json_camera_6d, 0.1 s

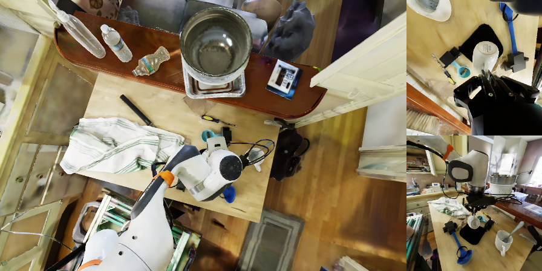R 30 98 838, -14 2 99, -61 78 -10, 12. Camera 989, 0 -12 -99
{"arm": {"position": [0.030, 0.098, 0.838], "rotation": [0.779, 0.619, 0.095, -0.611, 0.785, -0.103], "gripper": 0.012}}

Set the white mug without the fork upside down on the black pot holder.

{"arm": {"position": [0.021, 0.103, 0.831], "rotation": [0.761, 0.598, -0.251, -0.634, 0.768, -0.092], "gripper": 0.000}}
